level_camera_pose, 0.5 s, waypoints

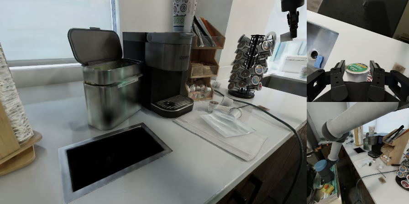R 661 -31 777, 42 91 0, -53 24 -81, 46. Camera 320, 2 41 91, 100 -4 0
R665492444542591500447524419046

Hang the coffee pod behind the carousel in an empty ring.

R653498453544590498447524419006
